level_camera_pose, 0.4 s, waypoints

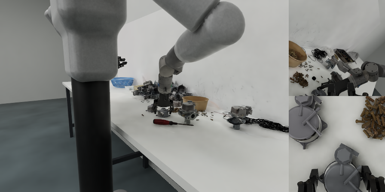R 90 237 824, 2 86 50, 100 0 -4, 64. L -119 0 1075, 92 -6 -40, -31 -73 -61, 19. Camera 259, 0 19 98, 100 0 0
R522559456502586550600500496064 L470500519592494460469427439019

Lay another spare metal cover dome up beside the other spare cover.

R522552456502586550600500496066 L470500519592494460469427439020
